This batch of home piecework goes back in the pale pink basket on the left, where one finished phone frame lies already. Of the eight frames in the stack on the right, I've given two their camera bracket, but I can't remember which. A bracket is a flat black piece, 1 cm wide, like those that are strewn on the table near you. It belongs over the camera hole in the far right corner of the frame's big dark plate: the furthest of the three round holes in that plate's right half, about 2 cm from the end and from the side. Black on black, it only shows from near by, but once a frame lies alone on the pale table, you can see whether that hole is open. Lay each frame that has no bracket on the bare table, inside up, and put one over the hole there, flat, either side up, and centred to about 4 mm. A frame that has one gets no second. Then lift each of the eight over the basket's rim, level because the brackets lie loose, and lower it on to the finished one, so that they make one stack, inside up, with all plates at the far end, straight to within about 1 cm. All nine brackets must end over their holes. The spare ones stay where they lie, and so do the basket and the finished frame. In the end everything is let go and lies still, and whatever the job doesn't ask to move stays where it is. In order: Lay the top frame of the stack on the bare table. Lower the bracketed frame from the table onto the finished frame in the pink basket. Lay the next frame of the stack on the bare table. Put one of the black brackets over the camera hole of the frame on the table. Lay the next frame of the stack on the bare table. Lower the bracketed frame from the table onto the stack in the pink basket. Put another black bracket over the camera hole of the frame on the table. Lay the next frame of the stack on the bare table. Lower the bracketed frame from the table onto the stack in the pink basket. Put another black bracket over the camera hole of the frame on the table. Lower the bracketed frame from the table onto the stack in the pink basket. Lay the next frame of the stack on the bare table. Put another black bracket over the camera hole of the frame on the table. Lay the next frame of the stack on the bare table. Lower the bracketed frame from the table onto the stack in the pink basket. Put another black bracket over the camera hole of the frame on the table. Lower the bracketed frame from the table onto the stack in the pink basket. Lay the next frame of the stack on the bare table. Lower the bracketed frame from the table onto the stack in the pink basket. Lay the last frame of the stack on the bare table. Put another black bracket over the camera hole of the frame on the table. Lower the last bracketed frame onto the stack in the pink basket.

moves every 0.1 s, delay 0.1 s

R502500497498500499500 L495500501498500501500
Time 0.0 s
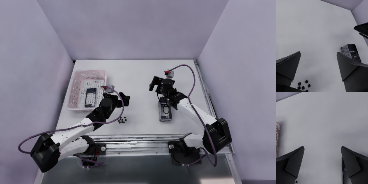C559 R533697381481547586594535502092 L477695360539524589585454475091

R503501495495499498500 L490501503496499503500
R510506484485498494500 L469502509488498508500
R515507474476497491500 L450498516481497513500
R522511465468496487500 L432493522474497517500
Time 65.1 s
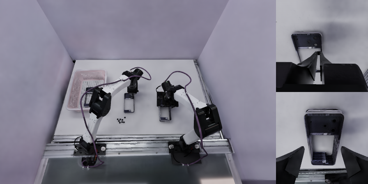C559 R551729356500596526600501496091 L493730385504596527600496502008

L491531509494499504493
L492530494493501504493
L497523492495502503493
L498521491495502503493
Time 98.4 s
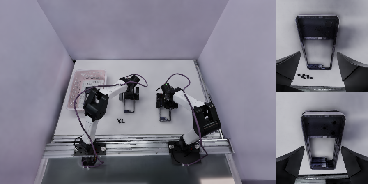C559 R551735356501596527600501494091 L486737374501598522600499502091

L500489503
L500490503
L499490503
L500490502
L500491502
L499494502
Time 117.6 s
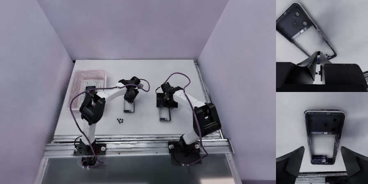C559 R551733356500597526600501496091 L490733368516597518587495451009

L501495540501450503492
L497500526501462503492
L495502516501473504492
L493498508501483504492
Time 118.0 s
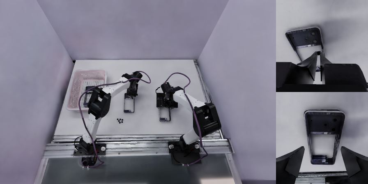C559 R551733356500597526600501496091 L492735380507597522599495489009

L494492507503489503492
L495489508504492503492
L495488508504494503492
L495488508504495503492
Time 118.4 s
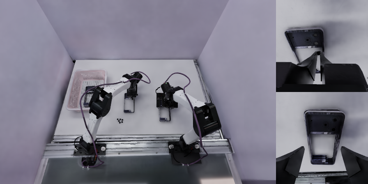C559 R551733356500597526600501496091 L492737380505598520600496498009

L495488508504496503492
L496489507503497502492
L496492505502498502492
L497495502
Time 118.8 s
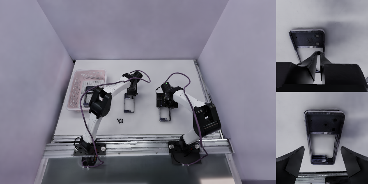C559 R551733356500597526600501496091 L491735381503597523600497500009

L498498500
hold
hold
hold
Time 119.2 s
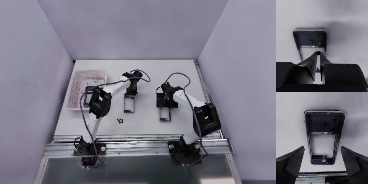C559 R551733356500597526600501496091 L490734382501597524600499502009

hold
L501500505
L501500511
L501501522
L500506530
L498514522
L497520510497502501492
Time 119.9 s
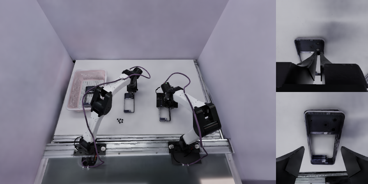C559 R551733356500597526600501496091 L491732388502596526600497503009

L498519497497503501492
L501514495498503500492
L502512495498503500492
L502510496498503500492
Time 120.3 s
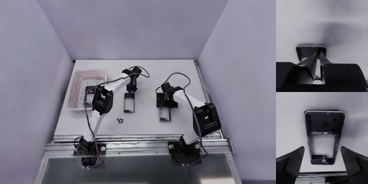C559 R551733356500597526600501496091 L490736392501597525600498505009

L503509497499503500492
L503509497499503500492
L503509497499503500492
L503509497499503500492
L502508497
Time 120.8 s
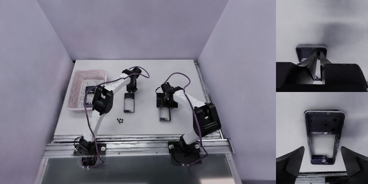C559 R551733356500597526600501496091 L490737391501597525600498504009

L502505498
L502503498
L501502499
hold
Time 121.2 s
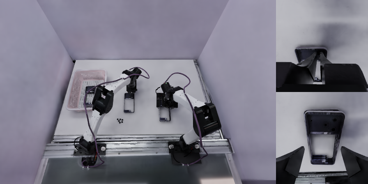C559 R551733356500597526600501496091 L490738391501597525600499503009

hold
hold
hold
L501500499
L502500498
L502500498
L502500498
L502499498
L501499499
L501500499
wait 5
L499502500
L499504500
L499503500500499500514
L500503500500499500506
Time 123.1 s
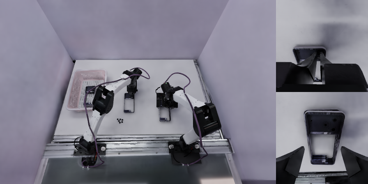C559 R551733356500597526600501496091 L491738390501597524600498502009

L500502501500499500505
hold
hold
hold
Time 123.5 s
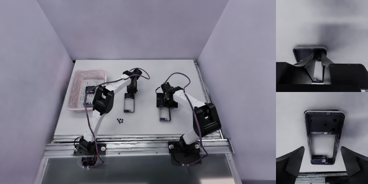C559 R551733356500597526600501496091 L490739390501597524600499502015

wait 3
R501502500500501500500 L500495501
R502503501500503500500 L500490501
R502508500 L500476501
R502512500 L500463501
R501513500 L499463499
R502515499 L497469495
R503515496 L491482477499501501540
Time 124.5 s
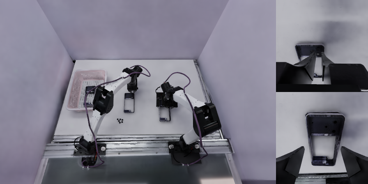C559 R550732357500596528600502495091 L491733392502597525600498503015

R504515494497502499500 L487485464499501500540
R504515493497502499500 L484484453500501500540
R504515493497502499500 L489474457505500496540
R504515492496502499500 L498475477509500494535
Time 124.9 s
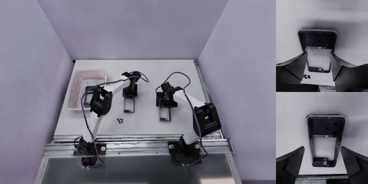C559 R550732358499596529600502495091 L486737378496599515600504502064

R504514492496502499500 L502486492510500494521
R504512493497502499500 L505495504508499495500
R503508496 L503502505506499496500
R502503499 L503496505505500497500
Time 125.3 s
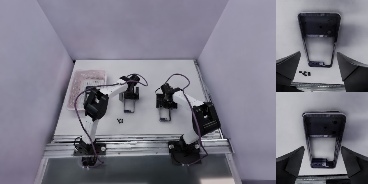C559 R551735356501596527600501494091 L485736373499598519600501502091

L502493505505500497500
L501490504504500498500
L501490503504500498500
L500489502503500499500
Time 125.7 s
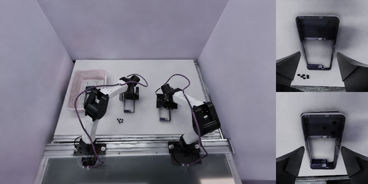C559 R551736356501596527600501493091 L486737374500598521600499502091

L499489501503500499500
L499489501503500499500
L499489501503500499500
L500489502503500499500
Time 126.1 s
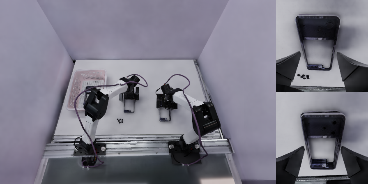C559 R551736356501596527600501493091 L485737374500598521600499502091

L501491503
L500497502
L500501501
L500502500
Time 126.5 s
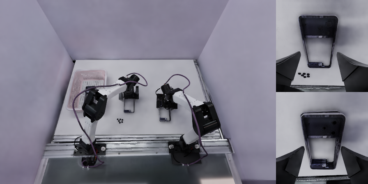C559 R551736356501596527600501493091 L485734374501597524600498502091

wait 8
L499503501
L498504502500502500500
L498508502
L498512502
L497515500
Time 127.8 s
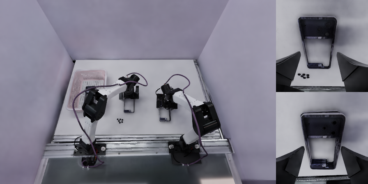C559 R551736356501596527600501493091 L486734375502597525600497502091

L497518499
L496517499
L496515499
L496513500
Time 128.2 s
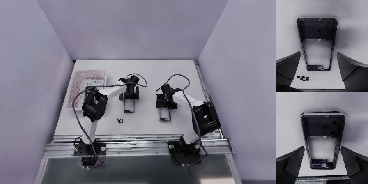C559 R551736356501596527600501493091 L486736375503597526600497502091

L497511499498501501500
L496511498497501502500
L496511497497501502500
L495511497497501502500
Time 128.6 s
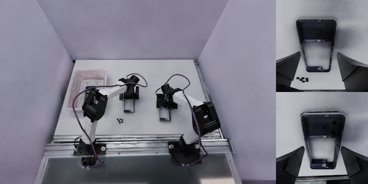C559 R551736356501596527600501493091 L486737375503596527600496502091

L496511497497501502500
L497509497497501502500
L498506499
hold
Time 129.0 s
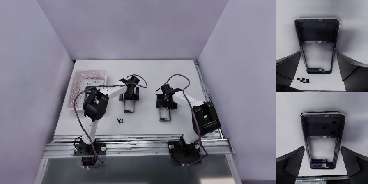C559 R551736356501596527600501493091 L486740374501597524600498501091

L500498500
L500497500
L500497500
L500498500
L500498500
L500497500
L500498500
L500498500
L500498500
R499500500500500500493 L500498500500500499493
R499500500500500500493 L500498500500500499493
R499500500500500500494 L500498500500500499494
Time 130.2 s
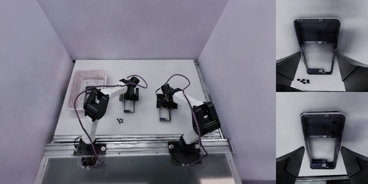C559 R551736356501596527600501493090 L485740374501597524600499501090

R500500500 L500498500
L501498500
L501498500
R500500500500500500494 L501498500500500500494
R500500500500500500494 L501498501501500500494
R500500500500500500495 L500498501501500500495
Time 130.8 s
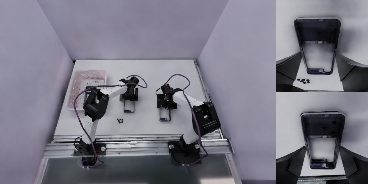C559 R551736356501596527600501493082 L485740374502597523600498501082

L501498501
L501498501
L501498501
R499500500500500500486 L501498501501500500486
R500500500500500500486 L501498501501500500486
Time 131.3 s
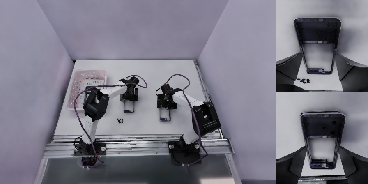C559 R551736356501596527600501493081 L485740374501597523600498501081

R500500500500500500487 L500498501501500500486
L500498501
L501498501
R500496500 L501494501
R500493500 L500489501
R500482500 L498469502
R499471501 L495449502
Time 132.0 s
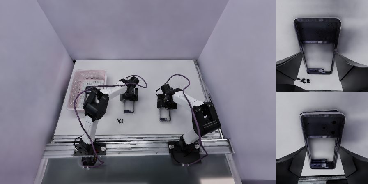C559 R551736356501596526600501493080 L485740374501597523600498501080

R493468505 L479426506
R487469510 L459413508502499499490
R465479514 L431417508500498501490
R446487516 L413427507497497502490
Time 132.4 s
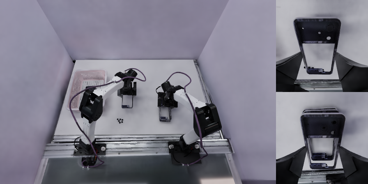C559 R551730356502597526600500493080 L480720377503596527600497502080

R424492522500499501490 L407455504495499502490
R414497525500499501490 L409476502494501502490
R413498526 L413494501494503501490
R413496525501501501490 L416501502494504501490
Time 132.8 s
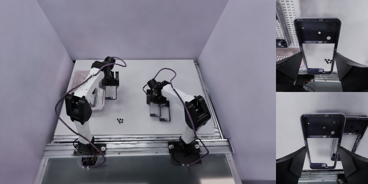C559 R529728361500597526600500499080 L450703382499596529600498510080

R414497524501501501490 L418513504495505500490
R414500523500500501490 L418521505496505499490
R422509519 L428540506497506499490
R429517515499500499490 L438554510498506498490
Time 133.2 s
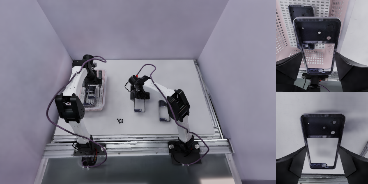C559 R504727369497596527600502501080 L425703384497597525599500512080

R453520507498501498490 L463559512500506498490
R472520503499501497490 L482556514501506498490
R490512499499502497490 L497543514501506497490
R495503500 L503529514501505497490
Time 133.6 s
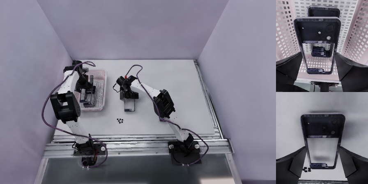C559 R485735372498597525600501503080 L408717383496597523599501511080

R495498503 L503520512501503497490
R495498504 L504517508500502497490
R495498503 L504517506499502497490
R494498503 L505517504498502497490
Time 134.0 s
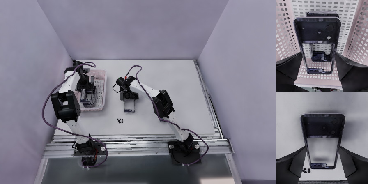C559 R485735372500597525600500502080 L408718385497597526600501509080

R495499503 L505517502498502497490
R497502501 L503513500498501498490
R499503499 L502506499
R499502498
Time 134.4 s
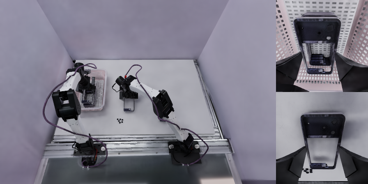C559 R484735373499596526600501501080 L409723385500597524600499508080

R499501498 L500497501
L499497500
L499497500
L500497500
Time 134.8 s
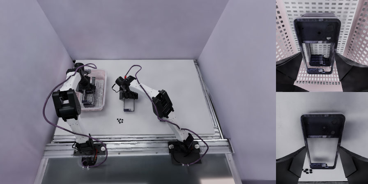C559 R484735373500597526600500501080 L409723386500597524600498508080

L500497500
L500498500
L499498500
L499498500
L499498500
R500501501 L500500499
R500503501 L500503498
R500509501 L500512498499500500490
R500515500500500501490 L500520497
R500517500 L500521497
R502517499 L500520499
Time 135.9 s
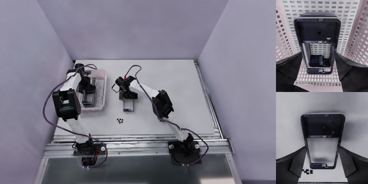C559 R484736373499596526600501501080 L409726385500597523600498508080

R500510500 L499513501
R500506501 L499509503
R500504500 L499508501
R502505499 L499508500
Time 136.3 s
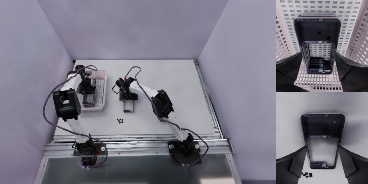C559 R484739373499596527600501501080 L409728385500597524600498508080

R502504499 L500508499
R502504499 L500509499
R502503499500500500514 L500508498498500500514
R501501500500500501512 L500507498498500500512
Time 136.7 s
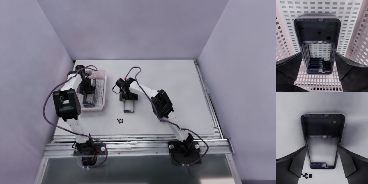C559 R484740373499596526600501501081 L409728385500597524600498508080

R500499500500500501511 L500504499499500500511
R500496501
R498495500
R498495500
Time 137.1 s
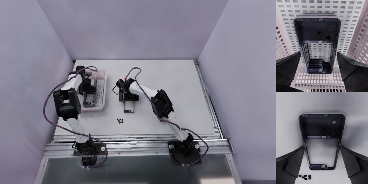C559 R484741372500597526600500501091 L409730385500597523600498508091

R498495500
R499495500
R499495500
R499489500 L499494500
R499483499 L499489500
R499467499 L500466499
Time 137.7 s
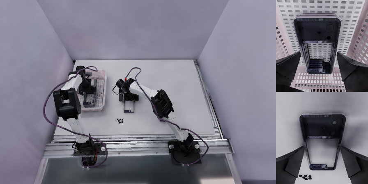C559 R484741373499596526600500501091 L409730385500597523600498508091

R499452499 L501444499
R501453500 L512425492
R506466497 L522417482
R529487488497500497500 L544435457499502500500
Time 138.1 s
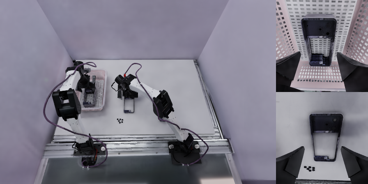C559 R483730374496596529600504501091 L409719387500597524600498507091

R545496484497500497500 L560450442498504500500
R567498480498501498500 L570467434499514500460
R576493487 L571482430498522500460
R579492492504502504500 L569491433498531500460
